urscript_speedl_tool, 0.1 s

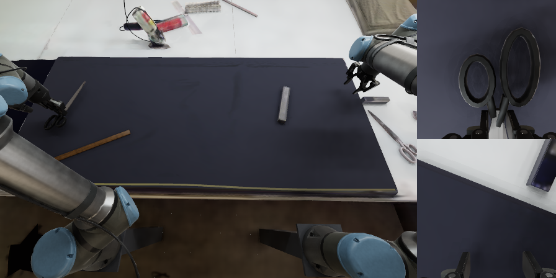R 672 688 588, 0 100 0, 36 0 -93, 58. L -672 690 458, 0 100 0, -97 0 24, 22. Camera 762, -1 91 42, 100 1 0

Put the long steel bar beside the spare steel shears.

speedl(in_tool([-0.254, -0.130, -0.019, -0.02, -0.01, -0.76]), a=5) # right
rq_move(85) # right
speedl(in_tool([0.000, 0.000, 0.000, 0.00, 0.00, 0.00]), a=5) # left
rq_move(255) # left
